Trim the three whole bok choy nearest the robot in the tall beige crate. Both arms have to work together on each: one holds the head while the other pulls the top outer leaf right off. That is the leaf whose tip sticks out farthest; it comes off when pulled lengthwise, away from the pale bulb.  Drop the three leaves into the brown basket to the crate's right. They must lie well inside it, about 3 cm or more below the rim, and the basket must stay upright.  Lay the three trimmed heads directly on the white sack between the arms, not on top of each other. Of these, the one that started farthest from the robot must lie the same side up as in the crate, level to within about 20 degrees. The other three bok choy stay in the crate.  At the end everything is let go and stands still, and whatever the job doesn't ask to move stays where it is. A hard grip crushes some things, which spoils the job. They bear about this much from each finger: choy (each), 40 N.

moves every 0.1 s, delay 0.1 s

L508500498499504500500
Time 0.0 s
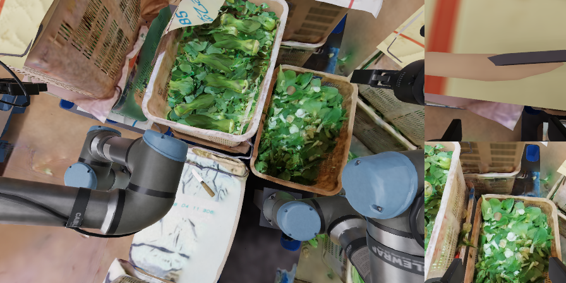C578 R584613311507586550599502484088 L361615316505588546598503483088

L515500496498507501500
L534500489496517502500
L546500484494524503500
L560499472492535504500
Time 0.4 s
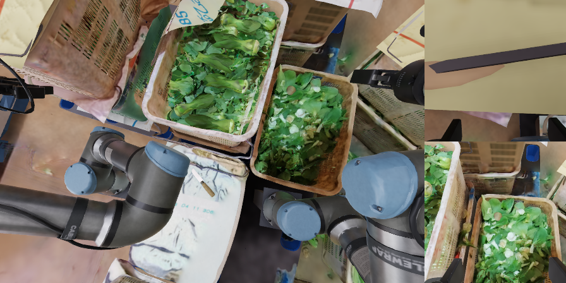C578 R584613311507587550599502484088 L374615311513591539592504460088

L563499464491539506500
L560498454492542508500
L554497450493542509500
L542495450494539509500
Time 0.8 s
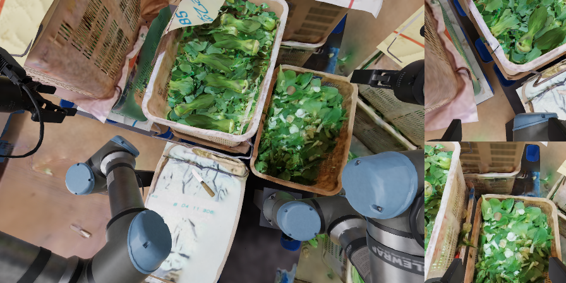C578 R584613311507587550599502484088 L396614295520596520558505419088

L534493453494536508500
L523490478494518506500
L518486499494503504500
L516486533493480501500
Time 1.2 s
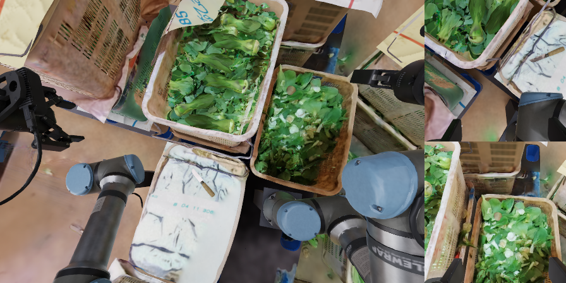C578 R584613311507587550599502484088 L404611287516598510539503408088

L517486551492468499500
R498502501500497500488 L523493566491458498500
R497504501500495500488 L528497568491457498500
R493509502501488500490 L536505566492458499500
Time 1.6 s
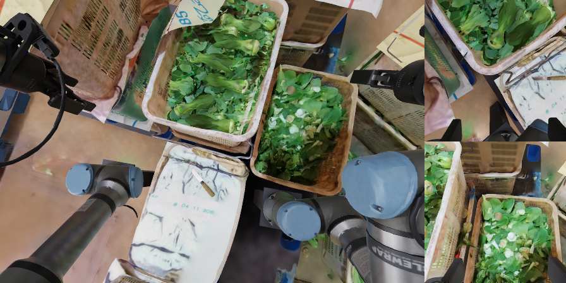C578 R584613311505586550599502487075 L412607308515599506576493436088

R489512503501483501500 L540509564492459500500
R485516505501476501500 L547516559493460500500
R484518505501474501500 L550519556493461500500
R483520505501472500500 L555525549494462501500
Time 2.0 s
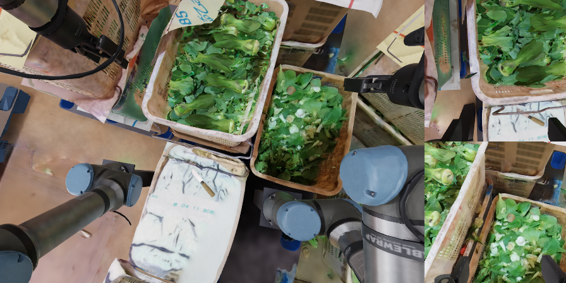C578 R579618313490586551599503514076 L428612331513599504598488483088

R483519505502472501500 L557527545495464502500
R483519505502471501500 L560532538495465502500
R484519505502472501500 L560534535496466502500
R483520505501472500500 L562539528496467502500
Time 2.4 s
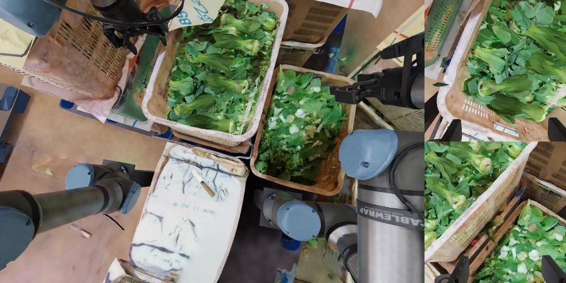C578 R572625314472584546587503549076 L449623346509600502595491529088

R483520505501472501500 L563541525497468502500
R483520504501472501500 L563543518497469502482
R483518504502472501500 L563544515497469502482
R483518504502472500500 L562547508497470503483
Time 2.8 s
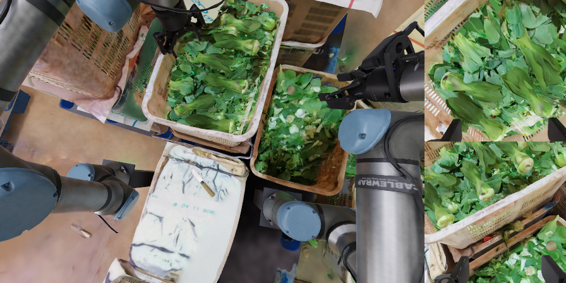C578 R566633316456583534564502577076 L472638354506600501576495565074

R484518505501472501500 L562548505498471503500
R484518505501472501500 L560550500499472503500
R483518505501472501500 L560551497499472502500
R485516504502474501500 L552548494499475502500
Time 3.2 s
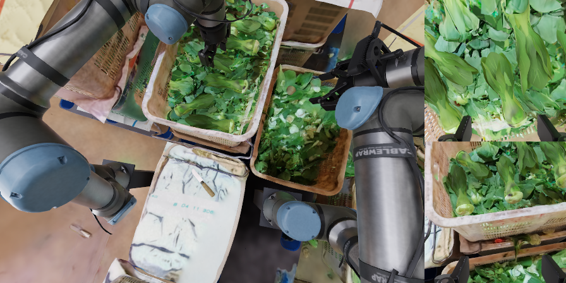C578 R560640317446583517533501594076 L494656355502600501547499588070

R486514504501477501500 L547543492499478502500
R490510503501484501500 L532531493500485501500
R493507502501489500500 L523522494500490501500
R497503501501495500500 L510510498500496500500
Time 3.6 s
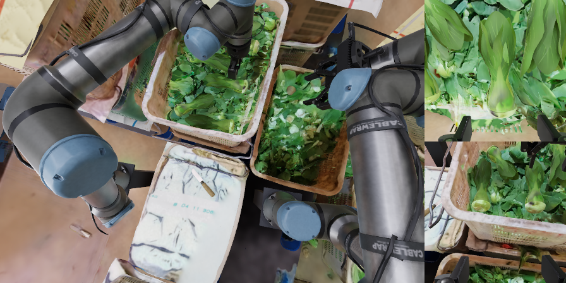C578 R556644318443582506510500599076 L508668352501600500527499596070

L504505499
hold
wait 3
L500503500502500500500
L500507500504500499500
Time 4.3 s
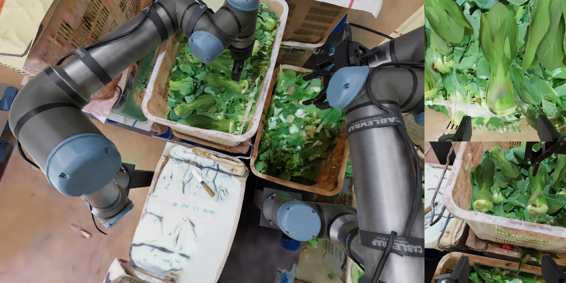C578 R556644318443582505508500600076 L509670352500600500525499597070

L501516500509500498500
L501521499512500497500
L501528499516500496500
L501531499518499495500
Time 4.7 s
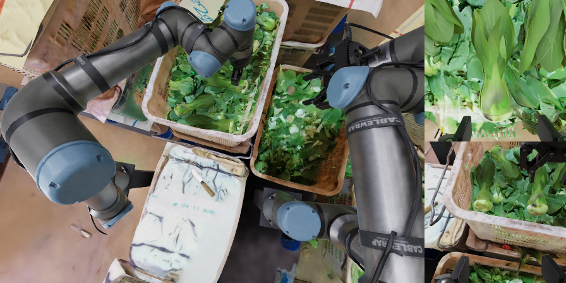C578 R556644318443582505508500600076 L509679352505598518525482595070

L501534499516499496500
L501533499513500497500
L501531499508500498500
L500531499504500499500
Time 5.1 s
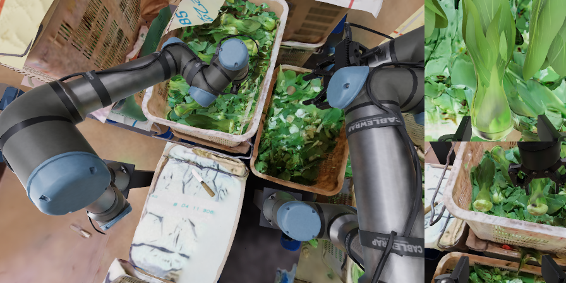C578 R556644318443582505508500600076 L509690352509594533523466591070

L500525499
L500521500
L500514500
L500510499
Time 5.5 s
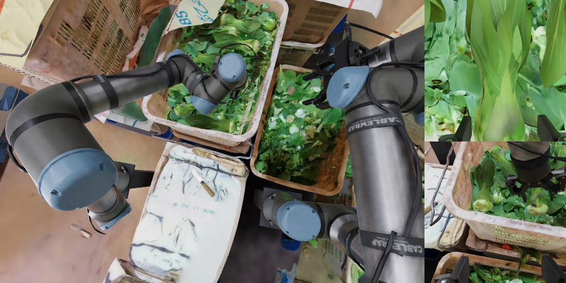C578 R556644318443582505508500600076 L509696352509594533523466591070

L500505499
L500504499
L500502500500500500460
L500501500500500500460
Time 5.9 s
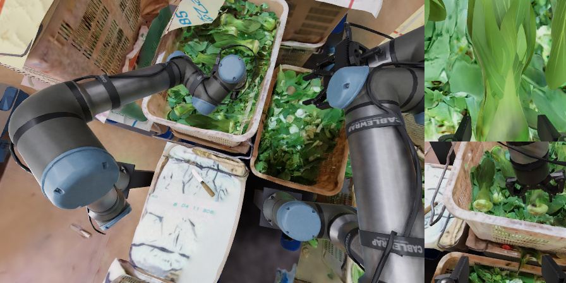C578 R556644318443582505508500600076 L509697352509594533523466591070

L500501499500500500460
L500501499500500501460
L500501499500500501460
L500501500500500501460
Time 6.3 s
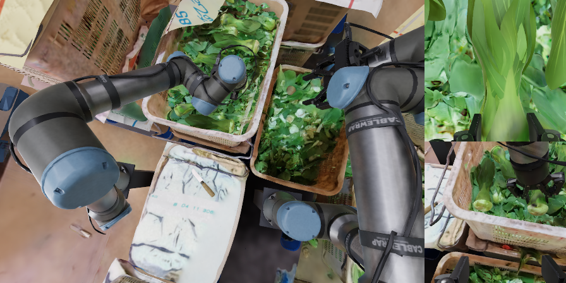C578 R556644318443582505508500600076 L509697352508594533523466591050

L500501500500500500460
hold
L500496500
L500491500
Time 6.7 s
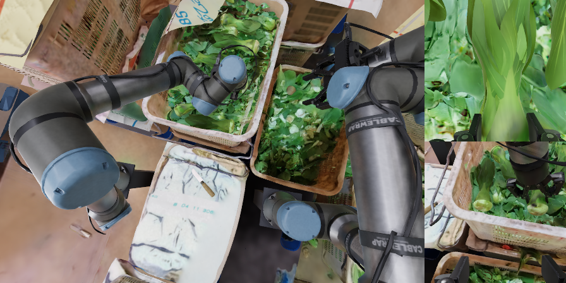C578 R556644318443582505508500600076 L509697352508594533523466591050

L497476498500501500490
L496463497
L488451493500506499490
L482446490500509500490
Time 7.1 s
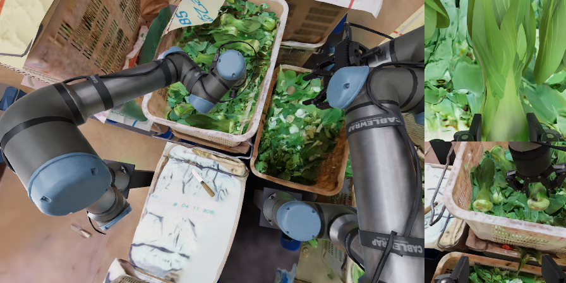C578 R556644318443582505508500600076 L507684350510594532527466590050

L473449484500520500490
L470457481500528500490
L469471480500542499490
L471479481500549499490
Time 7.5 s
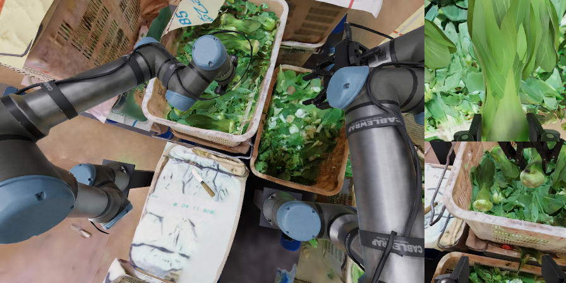C578 R556644318443582505508500600076 L498670344519594527554467577050

R493500500 L472488482501556500490
R486500499 L472490482501558500490
R471501498500500501500 L472492481500560500490
R462502498500500502500 L471491481500560499490
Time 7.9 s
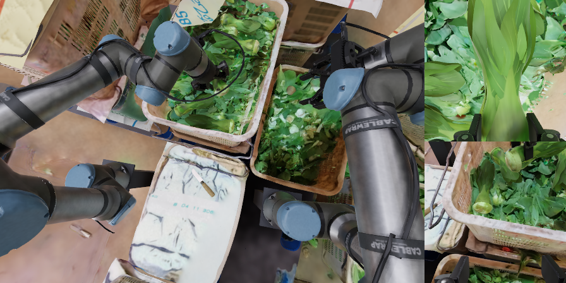C578 R549644318442582505508500600076 L486667336533594504594466511050

R451502498500500503500 L471491481500560499490
R448502498500500503500 L471490482501560499490
R446503498500500503500 L472491482500560500490
R446503498 L471491482500559500490
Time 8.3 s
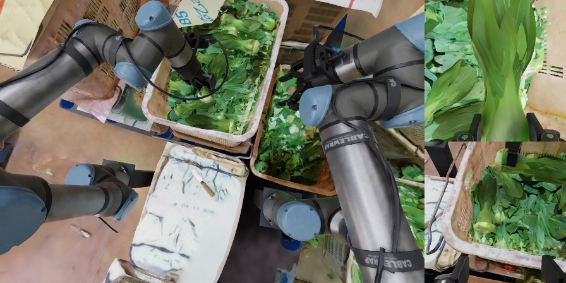C578 R530645318439579505508500600076 L475664329527594479575466443050

R446503498500500503500 L471493483500559500490
R446502498 L470493483500560499490
R452503498500501503500 L473494484500554499490
R457503498 L476494485500548500490
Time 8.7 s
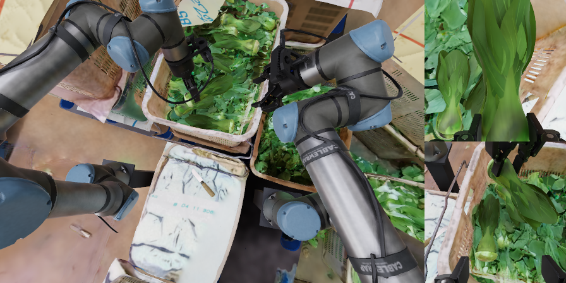C578 R513645317437578506508500600076 L466662323509594467524465409050

R470503498 L483496490501533500490
R479502498499500501500 L489496494500524500490
R492502499 L495498497500510500490
R497501499 L498498498500504500490
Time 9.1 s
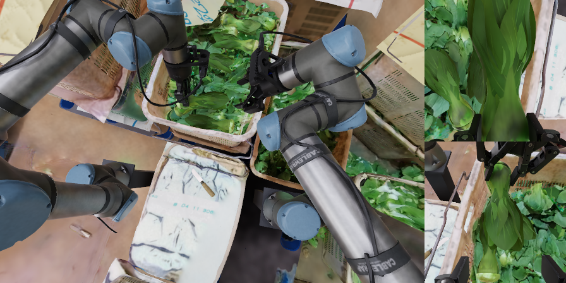C578 R504646317436577506509500600076 L461661320497594466492466406050

hold
hold
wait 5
R498504500
R495508500
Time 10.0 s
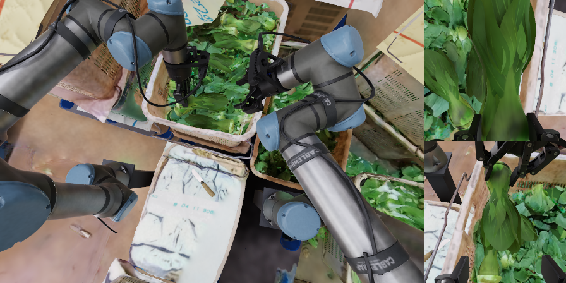C578 R504647317436577505509501600076 L461661320497594466492466406049

R489516501
R485522501
R481527501501501500500
R480528501
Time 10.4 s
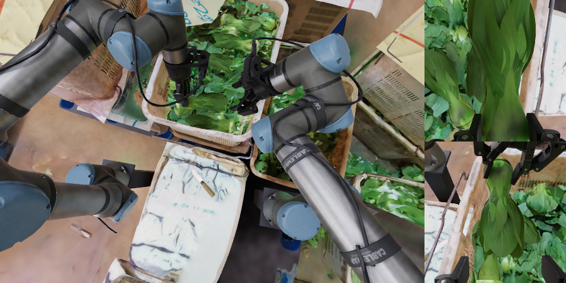C578 R499653317436576506509500600076 L461661320497594466492466406049

R481525501
R484521502
R490513502
R494509501
